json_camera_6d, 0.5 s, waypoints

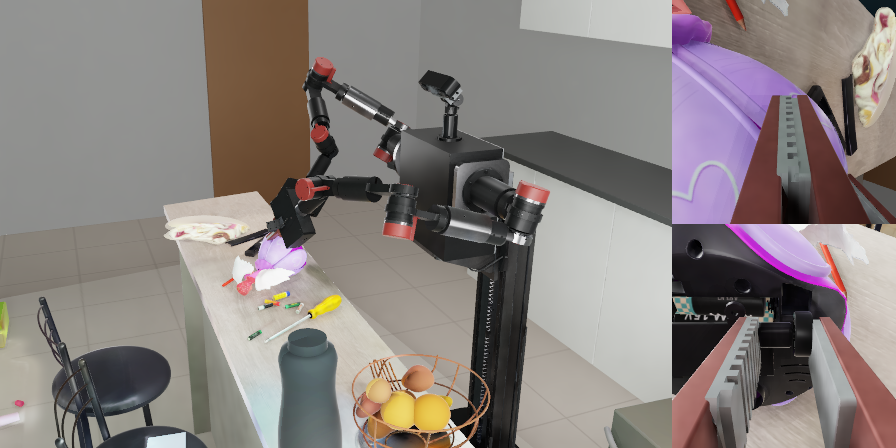R -153 12 2043, -46 81 -37, -80 -20 57, 18. L -179 35 1956, -55 45 70, -34 -89 29, 0. Camera 837, 0 -94 -34
{"right": {"position": [-0.153, 0.012, 2.043], "rotation": [-0.384, -0.557, -0.736, -0.799, -0.199, 0.568], "gripper": 0.018}, "left": {"position": [-0.179, 0.035, 1.956], "rotation": [-0.758, 0.078, -0.648, -0.344, -0.892, 0.294], "gripper": 0.000}}

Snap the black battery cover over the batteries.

{"right": {"position": [-0.158, 0.016, 2.041], "rotation": [-0.396, -0.561, -0.727, -0.796, -0.186, 0.577], "gripper": 0.005}, "left": {"position": [-0.180, 0.035, 1.956], "rotation": [-0.756, 0.081, -0.649, -0.346, -0.892, 0.292], "gripper": 0.000}}
